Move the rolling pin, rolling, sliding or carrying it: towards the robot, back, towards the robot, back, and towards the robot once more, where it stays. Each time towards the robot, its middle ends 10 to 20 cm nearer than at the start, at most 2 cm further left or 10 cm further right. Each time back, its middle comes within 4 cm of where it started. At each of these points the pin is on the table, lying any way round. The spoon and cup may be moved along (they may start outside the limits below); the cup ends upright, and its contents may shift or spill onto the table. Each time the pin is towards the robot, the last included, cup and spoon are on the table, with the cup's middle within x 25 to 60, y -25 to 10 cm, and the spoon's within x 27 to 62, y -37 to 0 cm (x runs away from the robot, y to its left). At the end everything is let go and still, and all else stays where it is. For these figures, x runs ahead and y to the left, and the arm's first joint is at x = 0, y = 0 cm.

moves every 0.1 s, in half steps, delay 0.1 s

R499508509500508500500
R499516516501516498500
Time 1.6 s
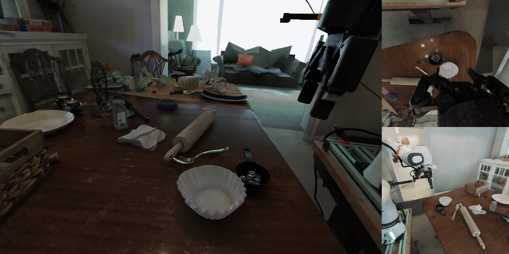C524 R546526326487599501469497405088e668423343

R496530534499532497500
R492542548499544497500
R488552557501554496500
R487556559501558496500
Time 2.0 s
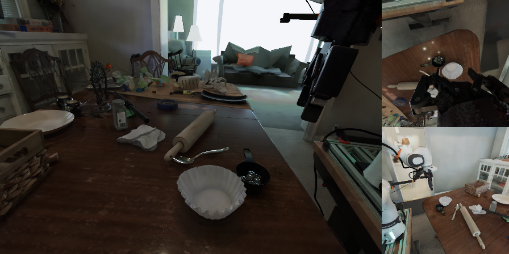C524 R546530331489599502452497412088e666422341

R485558558499558494500
R483558556498558496500
R483558556498558496488
R483558556498560496488
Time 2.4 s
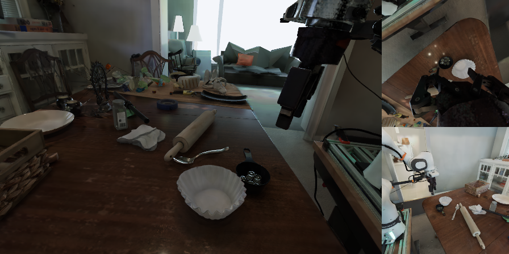C524 R546537339493600504432498427087e660421339

R486558556498560496482
R485558558498560496491
R485558558498558496484
R485558558498558496492
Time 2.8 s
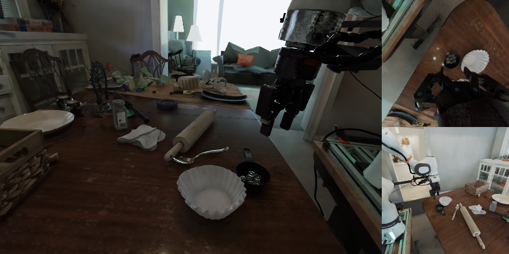C524 R545546349497600504411499454067e649419338

R485560558498558496484
R483560556497558498492
R483560556497558498490
R482558555497558498500
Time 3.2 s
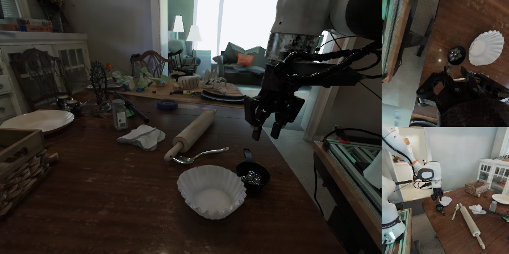C524 R544554358499600503402500482050e639418340

R484542538497542498500
R481538531496538499500
R479534527496534499500
R481532528497532501500
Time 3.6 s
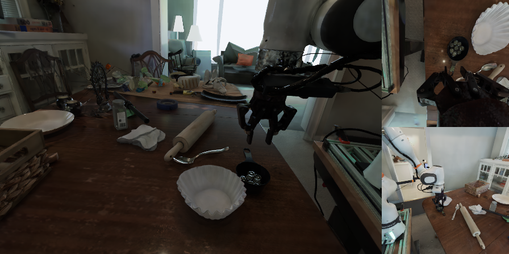C524 R544560364500600501400500503048e631417344

R483526522498522499500
R485526514498516499500
R484524509500512500500
R485522507499510502500
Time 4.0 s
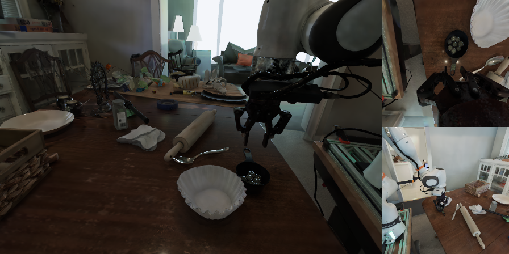C524 R543564367501600500401501512048e626418348

R485522507499508502500
R488520507499508502500
R488520507
R488520504
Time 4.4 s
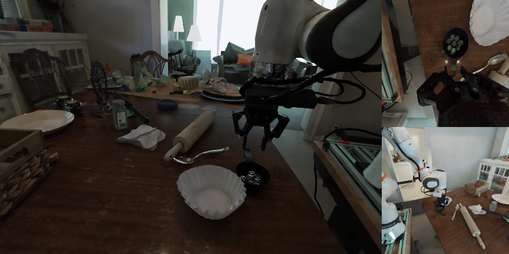C524 R543567367501600499401501516048e623418350

R489516502
R489512502
R489506502
R488502504
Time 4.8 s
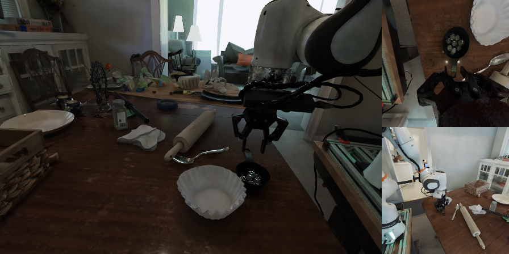C524 R543568367501600499401501516048e621418352

R488502504
R488502504
R492502502
R494502501
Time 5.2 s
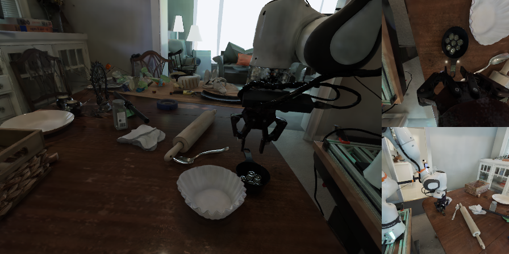C524 R542568368501600499401501517048e621418352

hold
hold
hold
hold
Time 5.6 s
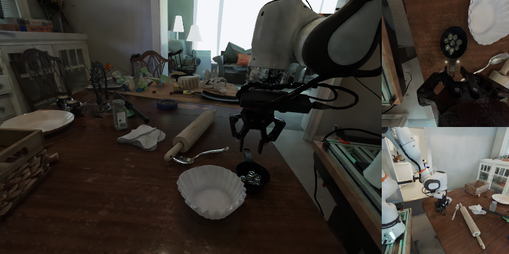C524 R542569368501600499401501517048e620419353

hold
R501508498
R502518497
R502534497500498500500
R503548495
R505550496
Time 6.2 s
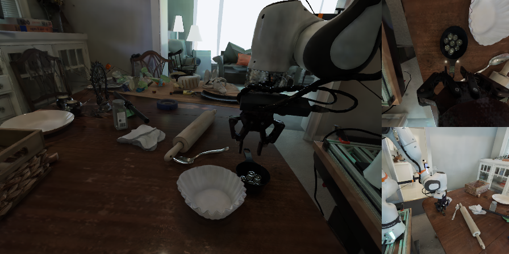C524 R541571367500600500401500516048e617419355

R505546496
R504530501498500499488
R502516504498500499488
R499506504500500500489
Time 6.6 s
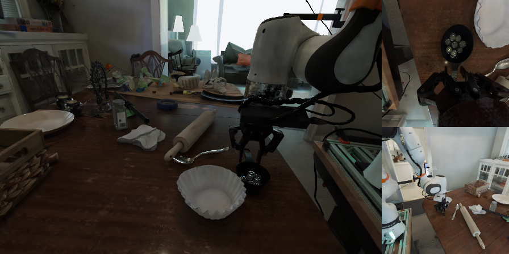C524 R542577366501600500401501516042e613421360

R498502506
R501500506
R501500506
R502500504
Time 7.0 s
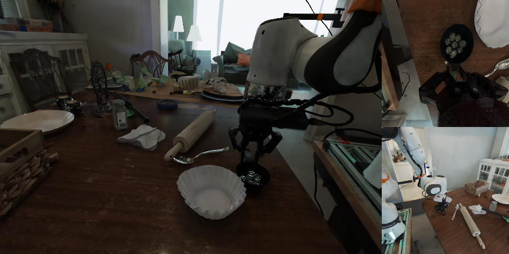C524 R542577367500600499401500516036e612421360

hold
hold
hold
R501500496500500500464
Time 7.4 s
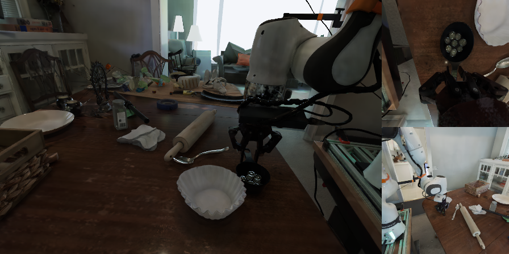C524 R542577367500600500401500516036e612421361

R501500498500500500464
R501500498500500500466
R502500501500500500476
R502500501500500500477
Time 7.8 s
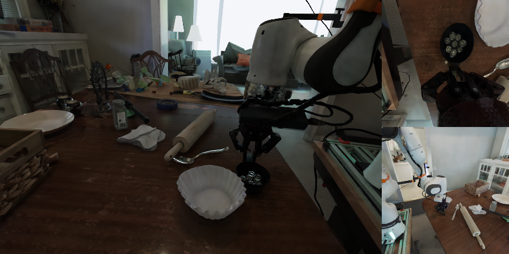C524 R542577367500600500401500516023e612421360

R502500501500500500477
R502500501500500500477
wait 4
R506484502
R512468503
R515454503
R517442504
R517450504
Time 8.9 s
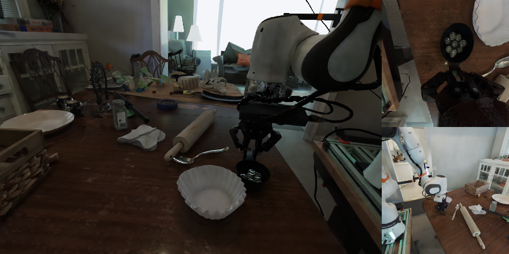C524 R542574367500600497401500517023e615420358

R516460501504498498490
R516474499
R514484497
R512488496
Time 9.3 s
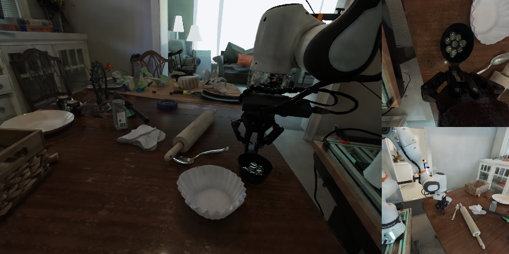C524 R542571368499600499401499517023e619419354

R511488495
R507488497
R506490499
R503494502
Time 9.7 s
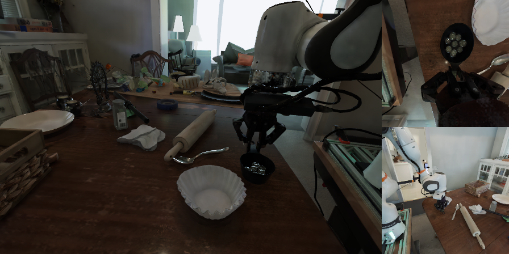C524 R543570367500600499401501516023e620419353

hold
hold
hold
hold
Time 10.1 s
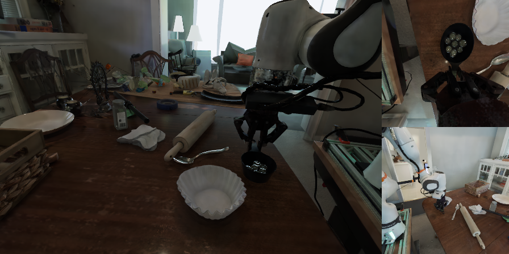C524 R544569368500600500401501516023e621418352

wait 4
R497502498
R497502498
R497502498
R512502503500508500490
R529502510500514500490
R557502520500526500490
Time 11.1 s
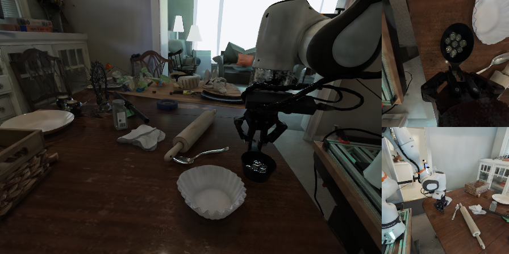C524 R545569368501600499402501517023e622418352

R575500529502532501490
R572494533504530501490
R567492534508528503490
R557492530507524505490
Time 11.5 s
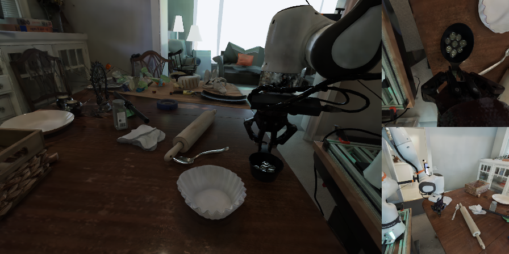C524 R555571371503600497405504532023e625418349

R545492526507522505490
R528502519507516505490
R514510512505510506490
R506516509505508506490
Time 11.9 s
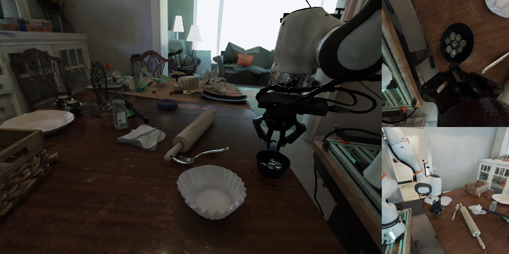C524 R560572373502600498408503539023e628417347

R503520507504506505490
R499520504503504502490
R498522503
R496524502
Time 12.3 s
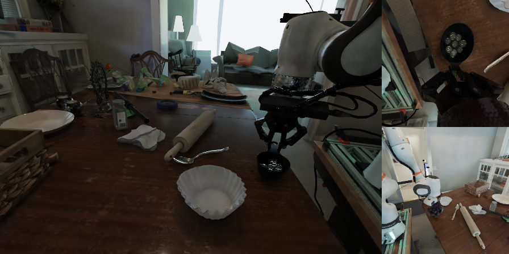C524 R561574374502600499408502540023e626418349

R494526501
R494522498
R494516498
R494510498
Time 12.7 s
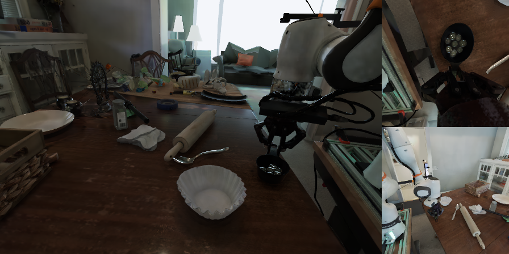C524 R562576374502600499408502540023e623418351

R491504499
R490502500
R490502500
R493502500
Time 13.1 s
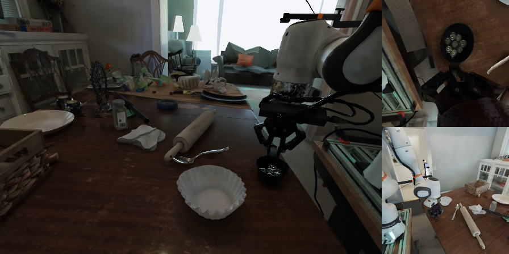C524 R561577374502600499408502540023e623418352

R496504499
hold
hold
hold
